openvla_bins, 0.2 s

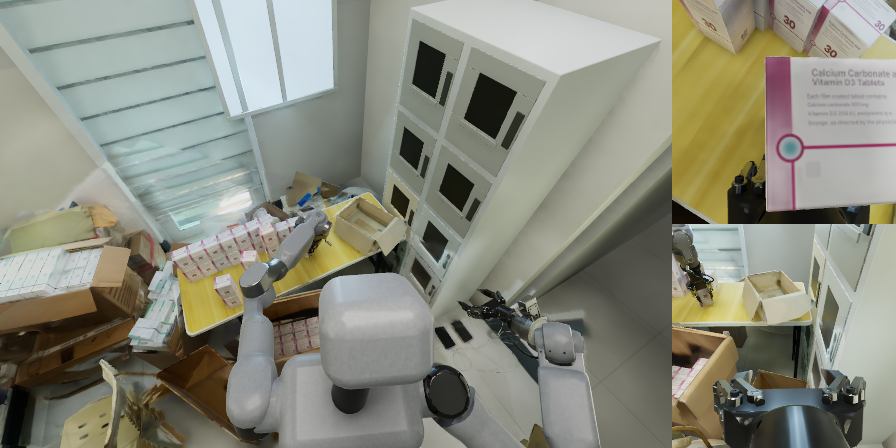R 449 244 1015, -36 -17 92, 88 -37 28, 88. L -108 131 1430, -11 47 88, 50 -74 45, 41. Camera 1212, -2 -63 -77

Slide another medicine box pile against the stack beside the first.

128 128 128 128 128 128 255 115 124 131 128 140 143 115
